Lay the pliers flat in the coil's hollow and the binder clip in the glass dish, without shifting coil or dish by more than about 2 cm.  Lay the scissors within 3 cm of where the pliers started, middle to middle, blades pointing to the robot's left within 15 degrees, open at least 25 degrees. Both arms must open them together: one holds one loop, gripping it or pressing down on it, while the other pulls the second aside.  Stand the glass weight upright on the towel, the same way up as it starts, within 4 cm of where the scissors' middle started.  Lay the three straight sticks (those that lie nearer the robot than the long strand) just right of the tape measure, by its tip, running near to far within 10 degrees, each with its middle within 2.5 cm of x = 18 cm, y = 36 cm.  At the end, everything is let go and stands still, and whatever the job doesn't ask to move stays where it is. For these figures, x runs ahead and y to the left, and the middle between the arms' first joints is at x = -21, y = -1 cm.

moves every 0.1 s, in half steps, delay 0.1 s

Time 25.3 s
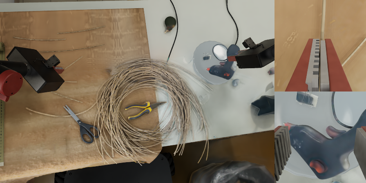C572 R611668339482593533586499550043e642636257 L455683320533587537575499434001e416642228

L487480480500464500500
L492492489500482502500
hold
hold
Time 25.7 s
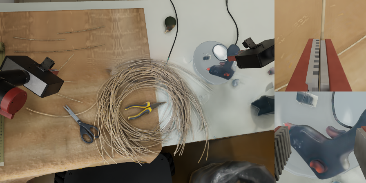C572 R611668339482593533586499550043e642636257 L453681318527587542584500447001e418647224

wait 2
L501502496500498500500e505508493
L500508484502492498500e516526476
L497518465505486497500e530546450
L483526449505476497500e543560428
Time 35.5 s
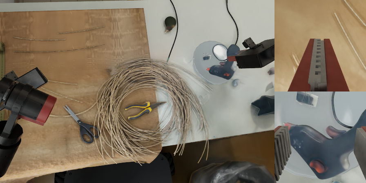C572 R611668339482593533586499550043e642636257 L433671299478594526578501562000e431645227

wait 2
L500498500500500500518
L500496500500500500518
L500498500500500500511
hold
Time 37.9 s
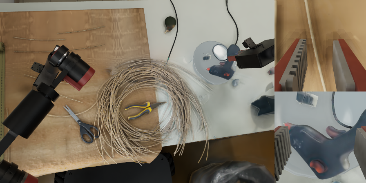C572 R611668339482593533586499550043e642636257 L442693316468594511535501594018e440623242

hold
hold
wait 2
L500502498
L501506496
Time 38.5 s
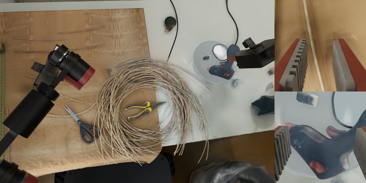C572 R611668339482593533586499550043e642636257 L442693316468594511535501594018e440623242

L498506498
L500506498
L500506498
L500504498
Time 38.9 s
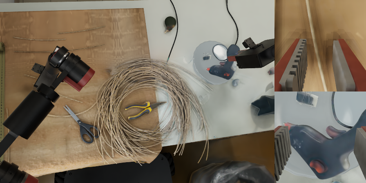C572 R611668339482593533586499550043e642636257 L442694316468594511535501594018e440624242

L500504500
L500506500
L500506500
L500506500
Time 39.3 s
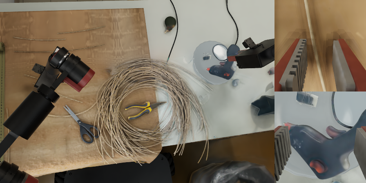C572 R611668339482593533586499550043e642636257 L442695316468594511535501594018e440624242

L500506500
L500508498
L500508500
L500500500
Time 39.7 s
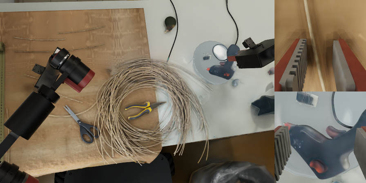C572 R611668339482593533586499550043e642636257 L442696316467594512536501593018e440625241

L500500500
L500502498
L500498498
L500498498
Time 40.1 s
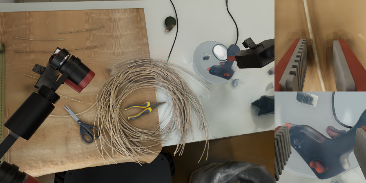C572 R611668339482593533586499550043e642636257 L442696316468594512536500593018e440625241

hold
hold
hold
L500502498500500500482
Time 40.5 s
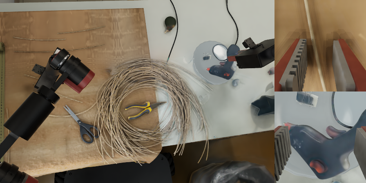C572 R611668339482593533586499550043e642636257 L442696316468594512536500593018e440625241

L500502500500500500482
L500502502500500500492
hold
hold
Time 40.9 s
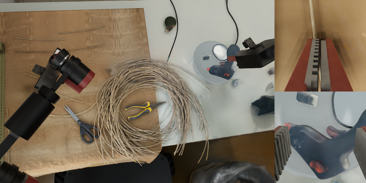C572 R611668339482593533586499550043e642636257 L442696315468594511536501593002e440625241

hold
L502480500
L502458500
L495462491500516500499
L490474484500534500499
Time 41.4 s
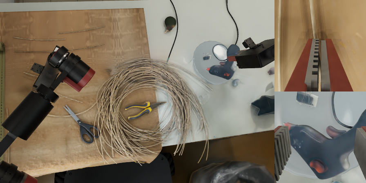C572 R611668339482593533586499550043e642636257 L442689315469594514541500591001e437627240

L487482478500536500499
L487482478500536500499
L487482478500538502499
L487480478500536502499
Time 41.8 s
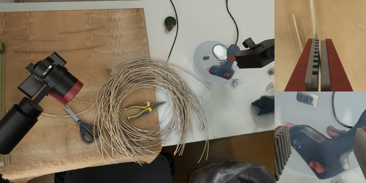C572 R611668339482593533586499550043e642636257 L440685311474594522566500576001e426635235

L489478478500536500499
L489478478500536500499
L492490487498520500499
L497500495
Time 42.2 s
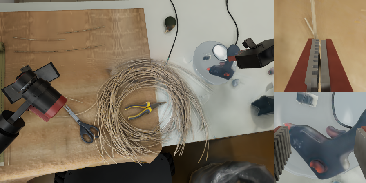C572 R611668339482593533586499550043e642636257 L437681307480594527581501559001e418638232

hold
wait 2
L500500498e501504496
L503504492500506498499e502512490
L508510485499514496499e501524480
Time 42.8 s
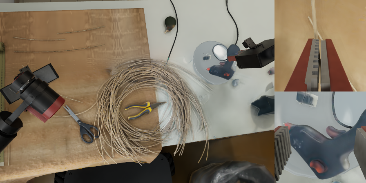C572 R611668339482593533586499550043e642636257 L438682306480594527582501558001e418639231

L510516477497520493499e505534470
L509518469499522494499e506542462
L504522462499524494499e509548453
L496522457499526492499e510550445
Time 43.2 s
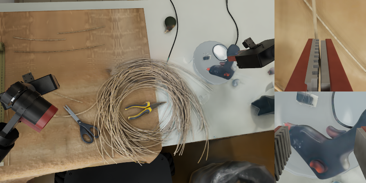C572 R611668339482593533586499550043e642636257 L440685300490595529591497541001e419648223

L489522452501526494499e511550439
L480522448501524496499e514548435
L468522443502522498499e514546431
L461522439504520501499e513542427
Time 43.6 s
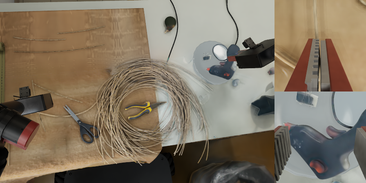C572 R611668339482593533586499550043e642636257 L435689290499595531597494521001e422658210

L455522437502516502499e515536427
L451518434501514504499e514530431
L451516436501512504499e512526435
L454514440501510506499e511520443
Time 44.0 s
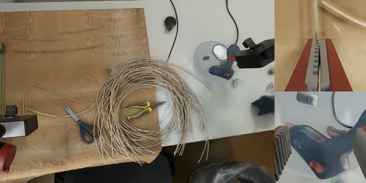C572 R611668339482593533586499550043e642636257 L425693276501594533600496509001e424664196

L461510450501508506499e511514453
L472508461499504504499e507510465
L484504475e505504481
L493502491e503502492
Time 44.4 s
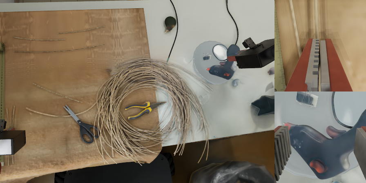C572 R611668339482593533586499550043e642636257 L419694268499594534600499505001e426667188

hold
hold
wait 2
L500500500500502502517
L500498500500502502517
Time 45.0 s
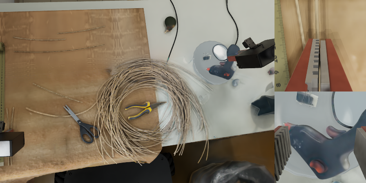C572 R611668339482593533586499550043e642636257 L419694268499594534600500505008e426667187

L500500500500500500510
hold
hold
hold
